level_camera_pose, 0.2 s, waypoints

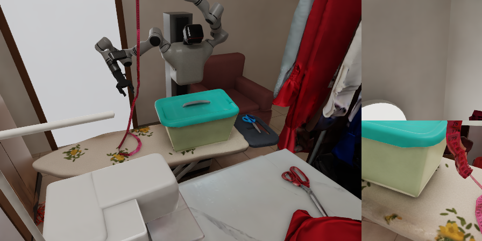R -298 499 1087, 50 67 -54, -73 0 -68, 45. L -142 -195 1083, -56 -59 -59, -59 78 -23, 1. Camera 644, 0 53 85, 100 0 0
R426625522550567446427500432045 L464451521444441441441578477001

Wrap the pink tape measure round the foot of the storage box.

R425625522550567446427500432046 L470442525445440443441577476000
